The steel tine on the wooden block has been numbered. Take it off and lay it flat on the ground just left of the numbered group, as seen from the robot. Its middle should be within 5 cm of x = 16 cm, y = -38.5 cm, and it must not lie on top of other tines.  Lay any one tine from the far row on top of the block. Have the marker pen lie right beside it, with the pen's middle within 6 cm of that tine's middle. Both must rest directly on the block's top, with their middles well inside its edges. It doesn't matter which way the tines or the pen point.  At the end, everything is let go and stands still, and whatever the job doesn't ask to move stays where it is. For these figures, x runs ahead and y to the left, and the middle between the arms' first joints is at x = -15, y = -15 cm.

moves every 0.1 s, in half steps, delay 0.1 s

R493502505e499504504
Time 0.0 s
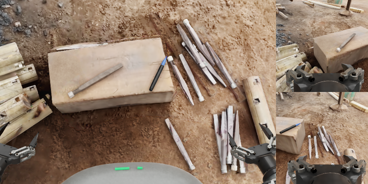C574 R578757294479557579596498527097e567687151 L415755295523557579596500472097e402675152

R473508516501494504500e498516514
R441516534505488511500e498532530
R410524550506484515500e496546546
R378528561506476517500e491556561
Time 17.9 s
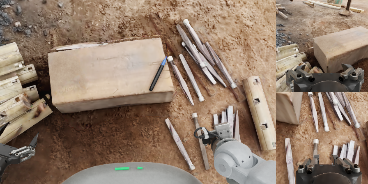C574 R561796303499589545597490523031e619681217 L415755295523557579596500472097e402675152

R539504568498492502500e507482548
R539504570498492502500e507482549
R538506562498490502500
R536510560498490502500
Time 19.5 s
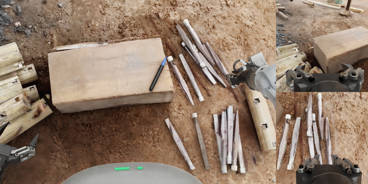C574 R582798350482590539590499544031e613676250 L415755295523557579596500472097e402675152

R505506509500496500500
R504504513
R506504513
R504504513498498500500
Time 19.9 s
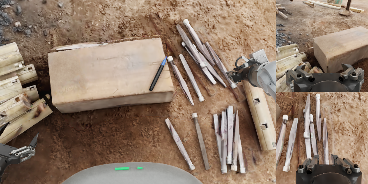C574 R583798352481590538589499545031e612675253 L415755295523557579596500472097e402675152

R501502508e495490520
Re500490512
R503504496
R503504496
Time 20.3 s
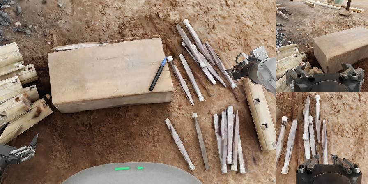C574 R583798354481591538589500545031e611674255 L415755295523557579596500472097e402675152

hold
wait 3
R496524512
R493544521
R487548520
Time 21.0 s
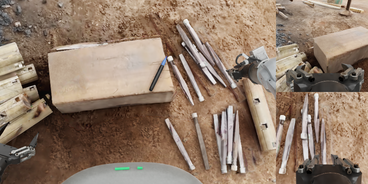C574 R584801355481591538589499545031e609675257 L415755295523557579596500472097e402675152

R490534515500498502500
R492528513
R496524512
R491520509
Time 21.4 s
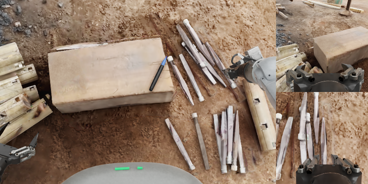C574 R582809358480591538589500546031e602680261 L415755295523557579596500472097e402675152

R493516509
R493514507
R493514507
R493514505
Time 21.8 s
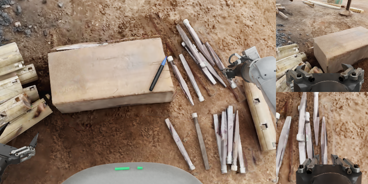C574 R582812359480591538589500546031e598682264 L415755295523557579596500472097e402675152

R493514505
R495508505
R496504501
hold
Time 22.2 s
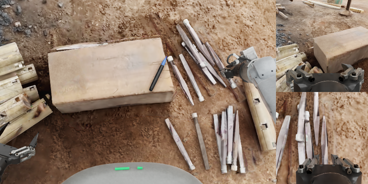C574 R581814360480591537589500546031e594684265 L415755295523557579596500472097e402675152

hold
hold
hold
R498500502500500500468
R498500502500500500468
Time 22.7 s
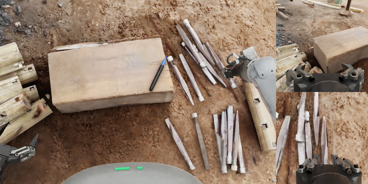C574 R581814360480591537589500546026e594684265 L415755295523557579596500472097e402675152

R498498500500500500478
R500498500500500500484
R500500500500500500484
R502500502500500500484
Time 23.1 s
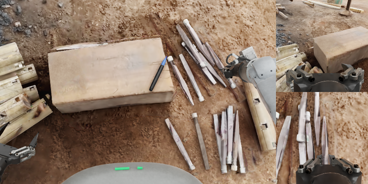C574 R580814360480591537589500546017e595683265 L415755295523557579596500472097e402675152

R502468502
R502438500
R501418506
R501416510
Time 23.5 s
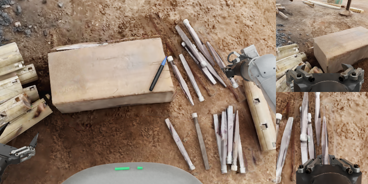C574 R581808359481591536589500546017e600680263 L415755295523557579596500472097e402675152

R497448508
R497478508
R498496502
R498496502
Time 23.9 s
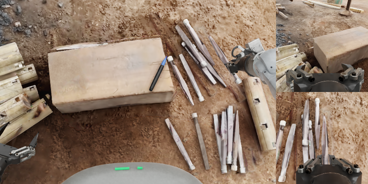C574 R581800360481591537588500547017e606676261 L415755295523557579596500472097e402675152

R498496502
R498496502
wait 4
R482474497
R464450495500502500490
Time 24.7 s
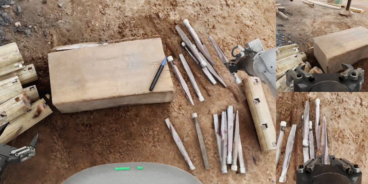C574 R581799360481591537589500546017e607675260 L415755295523557579596500472097e402675152

R440420496502510502490
R428404496502518502490
R416398492502518502490
R412400494504518503490e519462507
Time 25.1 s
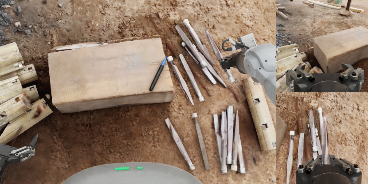C574 R571784358486591538593500536017e612672256 L415755295523557579596500472097e402675152

R406412491504518501490
R402426482500518500490
R402452480500514502490e482500528
R406462493504510503490
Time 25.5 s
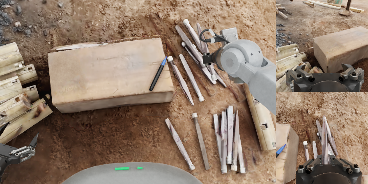C574 R554768355492591541598500520017e613669258 L415755295523557579596500472097e402675152

R421476489500512500490
R441486490500508500490e479492531
R436488497502506502490e476488539
R438494493500510498490
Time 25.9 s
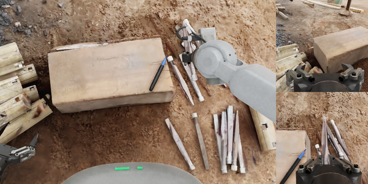C574 R541763354495591542599500512017e608669264 L415755295523557579596500472097e402675152

R417500484500512500490
R433498488502506502490
R435498491500506502490e465502531
R434498493500512500490e454506538
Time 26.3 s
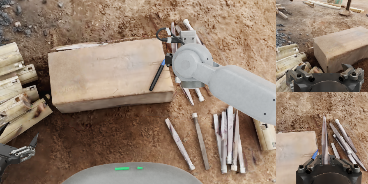C574 R529763352499591542600500504017e601672270 L415755295523557579596500472097e402675152

R419498490502510500490
R439502489500506500490
R441502490500508500490
R436502493500514500490
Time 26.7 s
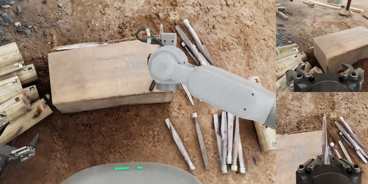C574 R518762350502591542600499496017e592674275 L415755295523557579596500472097e402675152

R415500488500512502490
R436498493502508502490
R444516494502506502490
R450532495500508500490e447508521
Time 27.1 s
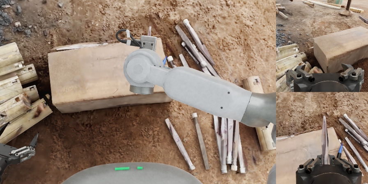C574 R505763348505591542599500488017e581678279 L415755295523557579596500472097e402675152

R445536490500508500490e442506522
R452526493
R472528498
R488530500
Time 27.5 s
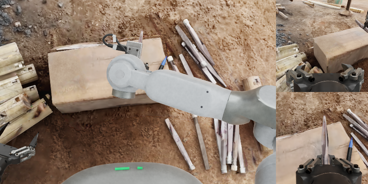C574 R497769347507591542599500483017e573680281 L415755295523557579596500472097e402675152

R498528500
R496522499
R494518499e489494508
R494518499e488492510
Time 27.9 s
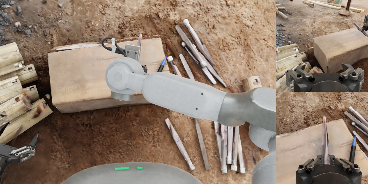C574 R496774347507591541598500483017e571682281 L415755295523557579596500472097e402675152

R496516501
R496516501
R496514501
R496508501
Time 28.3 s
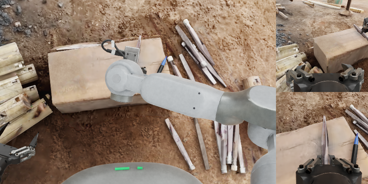C574 R496777347507591541598500483017e570681282 L415755295523557579596500472097e402675152

R496502501
R496500501
hold
hold
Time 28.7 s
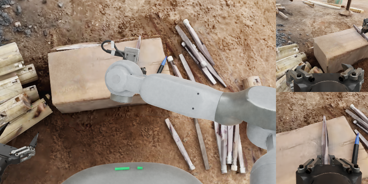C574 R496777347507591542599500483017e570681282 L415755295523557579596500472097e402675152

hold
hold
hold
R500500500500502500518
R500500500500502500518
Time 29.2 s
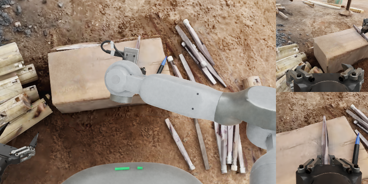C574 R495777347507591542599500483017e569681282 L415755295523557579596500472097e402675152

R500500498498500500515
R502502498498500498505
hold
hold
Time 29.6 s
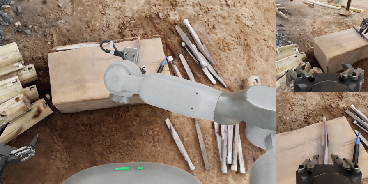C574 R495777347507591542598500483033e569681282 L415755295523557579596500472097e402675152

hold
R502478498
R502456498
R519444495502510502500
R540448486502518502500
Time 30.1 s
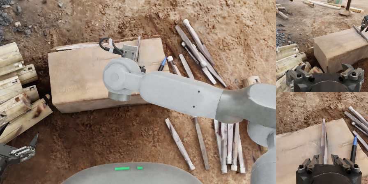C574 R496772346509591542598499481033e571680283 L415755295523557579596500472097e402675152

R553474479500520502500
R551494481500518500500e533484497
R547506480498516500500e526482502
R539506483500512498500
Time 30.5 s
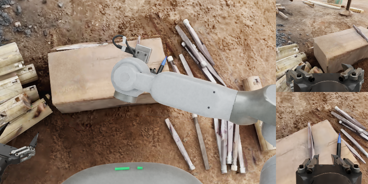C574 R505767343513591540595500468033e577678282 L415755295523557579596500472097e402675152

R521504491500506498500
R516504490500504500500
R518504490500506500500e511482508
R522506489500506500500e513476510
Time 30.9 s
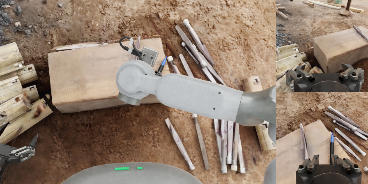C574 R510768341516591539593500463033e580676281 L415755295523557579596500472097e402675152

R519502495500504500500
R517504492
R515504494500504500500
R513504492500506500500e505482509
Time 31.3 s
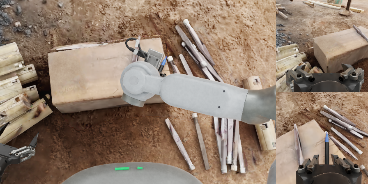C574 R514768340517591539592500460033e582673282 L415755295523557579596500472097e402675152

R511504493e502476512
R506500499
R505502497
hold
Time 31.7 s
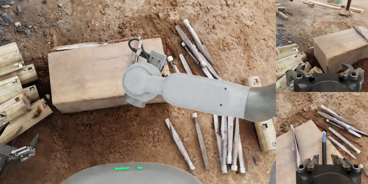C574 R515768339518591538591500458033e583671284 L415755295523557579596500472097e402675152

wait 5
R501514508
R500526512
R503530510
R499520504
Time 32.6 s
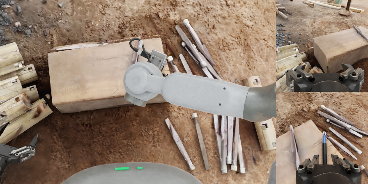C574 R516771341518591538590501457033e582671284 L415755295523557579596500472097e402675152

R501514506e488490510
R501516506e488488512
R505514509
R503516505
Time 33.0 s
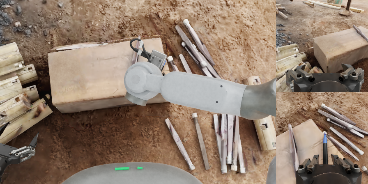C574 R516774342518591538591500458033e581671285 L415755295523557579596500472097e402675152

R501514506
R501516504
R502512502
R500508498
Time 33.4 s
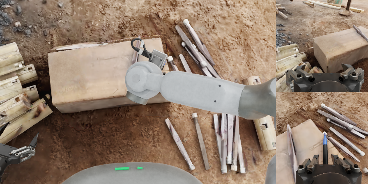C574 R517777343518591538590500457033e580671285 L415755295523557579596500472097e402675152

R498504498e493494507
Re493494507
hold
hold
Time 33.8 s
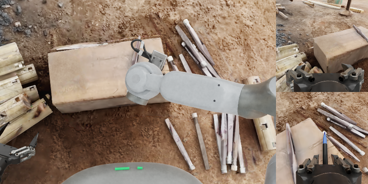C574 R517778343518591538591500458033e580671285 L415755295523557579596500472097e402675152

hold
hold
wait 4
R500500502500502500467
R500500502500502500467
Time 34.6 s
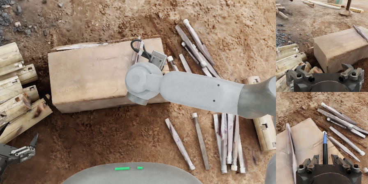C574 R517778343518591538591500458028e579670285 L415755295523557579596500472097e402675152

R500498500500500500477
R500498500500500500487
R500500500500500500487
R502500500500500500487
R496480501500494500490
R491458505500486500490
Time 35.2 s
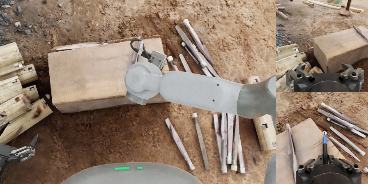C574 R516777343518591538591500458013e579670286 L415755295523557579596500472097e402675152

R473464516500478500490
R465484519500476500490
R469496516500480500490
R476506513500484500490
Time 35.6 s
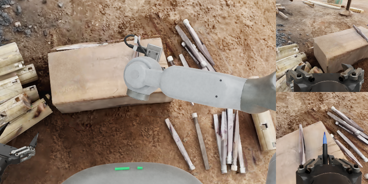C574 R511772346512591540596500471013e580666287 L415755295523557579596500472097e402675152

R482514512500486498490
R485518508500488498490
R487514506500490500490
R493510503500492500490
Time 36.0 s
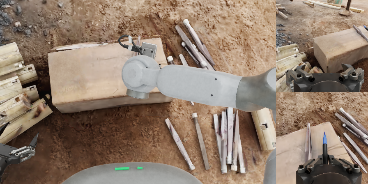C574 R508774348508591541598500480013e578666288 L415755295523557579596500472097e402675152

R498512500
R498516498
R498518498
R498516500
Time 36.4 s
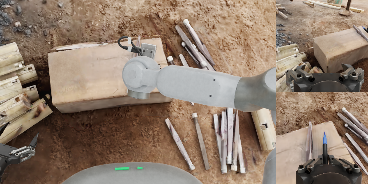C574 R507776348507591542598500482013e577667288 L415755295523557579596500472097e402675152

R498510500
R498506498
R496504497
hold
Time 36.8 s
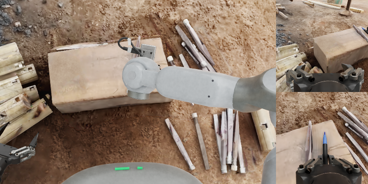C574 R507777349508591542598500482013e576668288 L415755295523557579596500472097e402675152

hold
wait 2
R500500500500500500519
R500500500500500500519
R500500500500500500516
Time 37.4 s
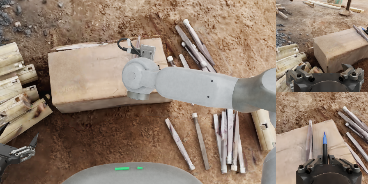C574 R507778348507591542598500483020e576668288 L415755295523557579596500472097e402675152

R500500500500500500506
hold
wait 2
R499458492
R497418481
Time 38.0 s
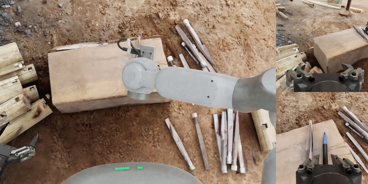C574 R507777348508591541599499483031e577667288 L415755295523557579596500472097e402675152

R493388481
R493382477
R494426487
R494472497
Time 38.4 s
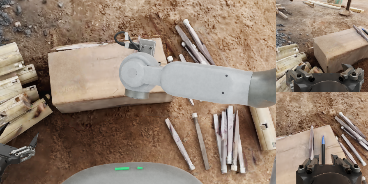C574 R506757344508591542599499483031e582659289 L415755295523557579596500472097e402675152

R504500499
R504500499
hold
hold
